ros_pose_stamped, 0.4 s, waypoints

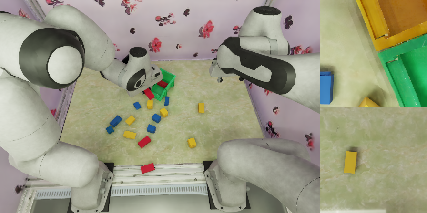R 327 -305 316, -2 -3 -100, 4 -100 3, 78. L 421 64 115, 6 -4 -100, 55 -83 7, 31. Camera -115 1 851, 51 -1 -86, -2 -100 0
right_pose: {position: {x: 0.3268, y: -0.3046, z: 0.3161}, orientation: {x: 1.000, y: 0.017, z: -0.009, w: 0.015}}
right_gripper: {position: 0.0780}
left_pose: {position: {x: 0.4206, y: 0.0644, z: 0.1154}, orientation: {x: 0.957, y: 0.287, z: 0.021, w: 0.029}}
left_gripper: {position: 0.0308}

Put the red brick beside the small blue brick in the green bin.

left_pose: {position: {x: 0.5107, y: 0.0151, z: 0.1135}, orientation: {x: 0.901, y: 0.427, z: 0.038, w: 0.062}}
left_gripper: {position: 0.0117}
